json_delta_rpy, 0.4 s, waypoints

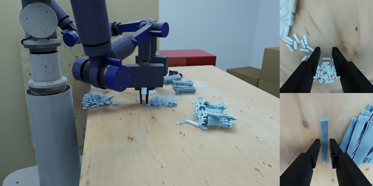R 353 -81 12, -1 0 -100, 94 -34 0, 16. L 463 82 12, 1 0 -100, 71 -70 1, 21. Camera -4 -915 365, 36 87 -33, 93 -38 0

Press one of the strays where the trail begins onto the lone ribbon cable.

{"right": {"grip": 0.18}, "left": {"position": {"x": -4.6, "y": -5.0, "z": 0.0}, "rotation": {"roll": -0.2, "pitch": 0.0, "yaw": 0.0}}}
